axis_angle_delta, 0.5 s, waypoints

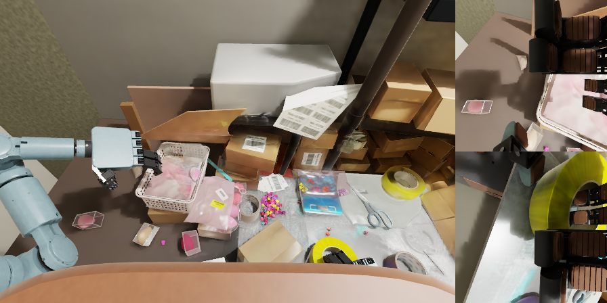R 203 -308 23, 9 -3 -100, -98 19 -9, 57, tips -74 -69 112, -86 -136 118, -63 -148 116, -14 -82 62, 5 -92 53. L 428 298 241, 13 46 -88, 68 -69 -26, 103, tips -78 61 116, -100 176 110, -76 189 107, -12 82 61, 8 92 53. Base. Camera 61 2 757, 66 1 -75, 1 -100 -1

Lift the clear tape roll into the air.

right position: -0.7 0.6 5.8; rotation: -0.69 -0.72 -0.07 0.6; gripper: 6.0; thumb: 0.0 -0.1 0.0; middle: 0.0 0.0 0.0; ring: 0.0 0.0 0.0; little: 0.0 0.0 0.0
left position: 0.0 0.0 0.0; gripper: 10.4; thumb: 0.0 0.0 0.0; index: 0.0 0.0 0.0; middle: 0.0 0.0 0.0; ring: 0.0 0.0 0.0
base: 0.0 0.0 0.0
